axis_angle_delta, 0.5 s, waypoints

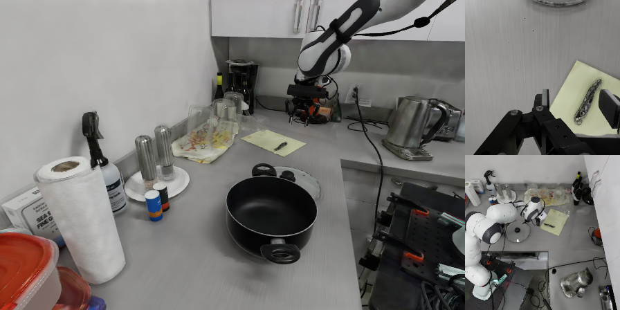R 596 -215 173, 4 -3 -100, 94 34 3, 55. Camera 238 655 501, 56 -68 -47, -77 -64 2

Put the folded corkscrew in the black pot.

position: 10.3 -7.1 -8.6; rotation: 0.11 0.12 -0.99 18.2; gripper: 5.5
